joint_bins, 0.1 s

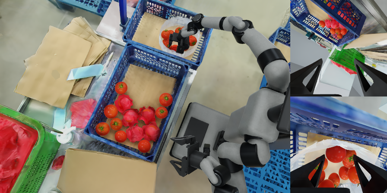R joints -52 44 -75 -42 -3 -33 -39, 457 -352 118, 14 29 -95, 95 22 21, 80. L joints 47 68 126 -141 26 -38 -87, 279 266 552, 78 1 -63, -35 83 -43, 89. Camera 366 327 1448, 10 -23 -97, -92 -40 0

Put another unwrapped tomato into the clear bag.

118 137 121 117 132 127 125 230 128 128 128 128 128 128 128 252
